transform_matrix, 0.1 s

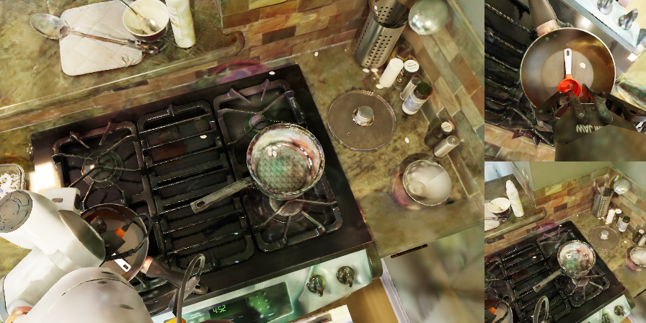R 385 261 91, 0 0 -100, -52 85 0, 26. Camera 145 -30 1041, 35 -10 -93, -27 -96 0
matrix: -0.855 -0.519 0.001 0.385 -0.519 0.855 -0.002 0.261 0.000 -0.002 -1.000 0.091; gripper: 0.026

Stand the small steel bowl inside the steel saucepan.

matrix: -0.863 -0.505 -0.004 0.385 -0.505 0.863 -0.007 0.261 0.007 -0.004 -1.000 0.104
